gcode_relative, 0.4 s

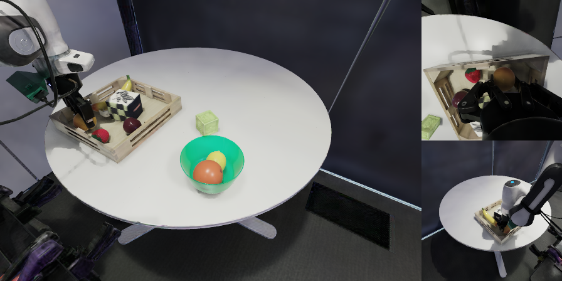R 472 172 36, -2 -2 -100, 11 99 -2, 56. Camera 243 -423 463, 61 37 -71, 53 -85 1

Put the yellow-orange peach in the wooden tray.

G91 G1 X0.3 Y0.5 Z-2.4 A0.2 B0.1 C-0.3 S15.6
